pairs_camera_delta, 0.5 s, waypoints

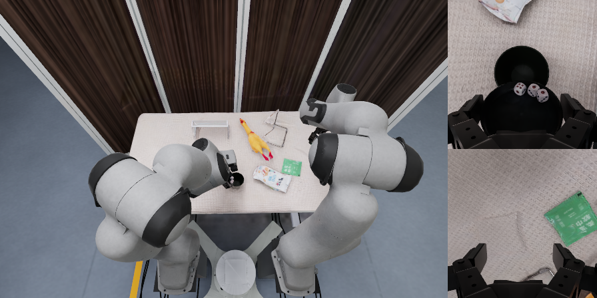R 454 -52 1113, 1 52 85, -78 54 -32, 72. L 23 132 1078, 34 44 83, 17 84 -52, 81. Camera 1099, -1 -52 -85

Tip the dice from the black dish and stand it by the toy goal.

R: position x=+0 y=+0 z=+0 | L: position x=+17 y=-1 z=+5 rotation rx=-3.7 ry=-18.0 rz=+11.2 grip=-40
